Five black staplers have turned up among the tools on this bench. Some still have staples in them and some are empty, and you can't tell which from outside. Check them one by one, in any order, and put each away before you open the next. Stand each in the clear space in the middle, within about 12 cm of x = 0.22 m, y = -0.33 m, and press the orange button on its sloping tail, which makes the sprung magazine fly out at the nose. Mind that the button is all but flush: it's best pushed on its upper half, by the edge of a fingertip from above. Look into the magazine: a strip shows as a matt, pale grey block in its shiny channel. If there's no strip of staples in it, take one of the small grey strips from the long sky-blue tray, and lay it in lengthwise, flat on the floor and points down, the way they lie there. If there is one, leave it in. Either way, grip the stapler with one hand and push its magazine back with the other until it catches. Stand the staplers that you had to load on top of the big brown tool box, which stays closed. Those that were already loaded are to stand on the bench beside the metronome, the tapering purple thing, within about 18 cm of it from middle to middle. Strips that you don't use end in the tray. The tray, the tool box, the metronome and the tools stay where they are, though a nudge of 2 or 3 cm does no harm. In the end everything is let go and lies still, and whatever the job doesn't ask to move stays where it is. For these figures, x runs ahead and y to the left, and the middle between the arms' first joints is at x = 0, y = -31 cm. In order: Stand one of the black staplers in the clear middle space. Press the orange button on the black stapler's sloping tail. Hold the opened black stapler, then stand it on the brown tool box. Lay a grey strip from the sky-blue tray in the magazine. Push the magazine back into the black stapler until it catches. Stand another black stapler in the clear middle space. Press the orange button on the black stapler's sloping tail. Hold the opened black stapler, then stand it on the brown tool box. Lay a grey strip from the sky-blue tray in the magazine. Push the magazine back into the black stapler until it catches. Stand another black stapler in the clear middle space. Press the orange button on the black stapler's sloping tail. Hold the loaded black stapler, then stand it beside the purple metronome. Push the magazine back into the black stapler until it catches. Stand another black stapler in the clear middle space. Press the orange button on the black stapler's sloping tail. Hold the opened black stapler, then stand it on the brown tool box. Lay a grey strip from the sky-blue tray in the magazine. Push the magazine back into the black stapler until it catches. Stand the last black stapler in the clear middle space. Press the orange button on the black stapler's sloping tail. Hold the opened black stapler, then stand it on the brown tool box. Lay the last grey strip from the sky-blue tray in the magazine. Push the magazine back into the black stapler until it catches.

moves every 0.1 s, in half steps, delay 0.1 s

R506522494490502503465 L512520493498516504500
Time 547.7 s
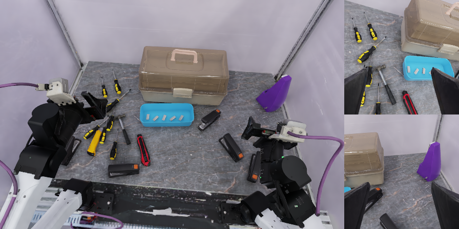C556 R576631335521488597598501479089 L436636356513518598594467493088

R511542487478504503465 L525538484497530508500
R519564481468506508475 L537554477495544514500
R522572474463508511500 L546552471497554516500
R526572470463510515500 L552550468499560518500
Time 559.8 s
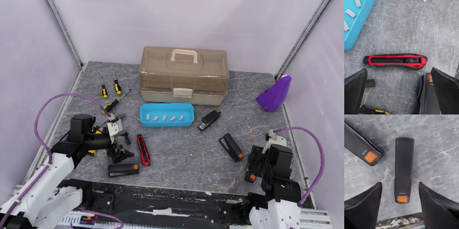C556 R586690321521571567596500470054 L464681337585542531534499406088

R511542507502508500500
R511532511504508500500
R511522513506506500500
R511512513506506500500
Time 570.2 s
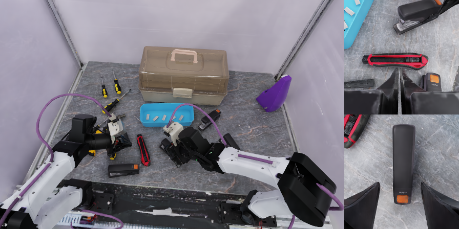C556 R507694334447570548567500574060 L464682338585542530534498406000

R523482488511504511500 L498522498
R523488488517504517500 L498524498
R523486488522504523500 L498526498
R504468502524502526500 L498524498
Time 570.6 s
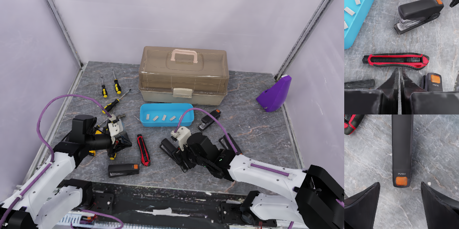C556 R513695329446568549567500574060 L464683338585542530534499406000

R489456515528502530500 L498522498
R489458515526502528500 L498520496
R495462510526504528500 L498522496
R497460508528504528500 L496522496
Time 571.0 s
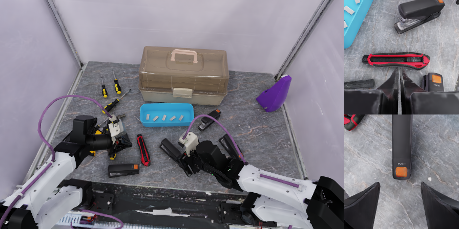C556 R515695327441561553567501574060 L464684338585542530534499406000

R493458511526504528500 L496522496
R491460517522504523500 L496520498
R490458523517506519500 L498518496
R488460523515506515500 L498518496
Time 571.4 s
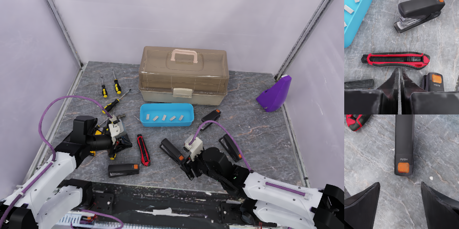C556 R516695325436553556566501575060 L464685338585542530534498406000

R491466521513506513500 L498518496
R493468519513506511500 L498518496
R493470519511506509500 L498514496
R495474516511504509500 L500506500
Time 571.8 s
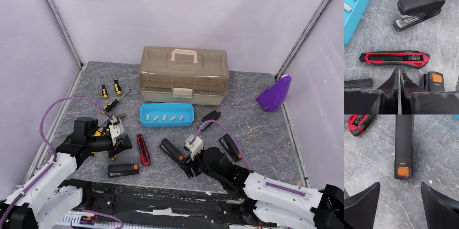C556 R515693326435550557566501575060 L464686337585543530534498406000

R497480512506504506500 L500500502
R499488508504502504500
R500496504
hold
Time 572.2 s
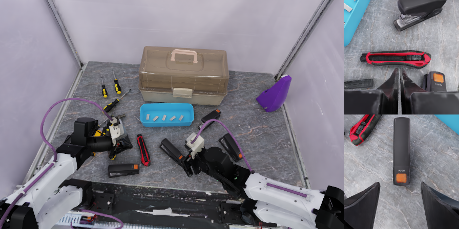C556 R515690328434545560567500574060 L464687338585542530534500406000

hold
hold
hold
R500502500500500498460
R500502500500500498460
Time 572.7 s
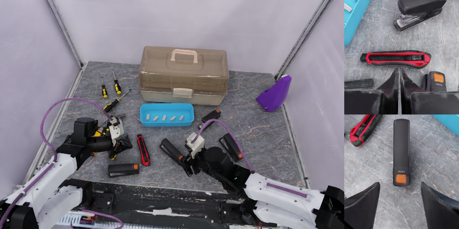C556 R514690328434545560567500574054 L464687338585542530534500406000

R491508513498502498460
R482512525498504498478
R478518526500504500483
R478506526504504506500
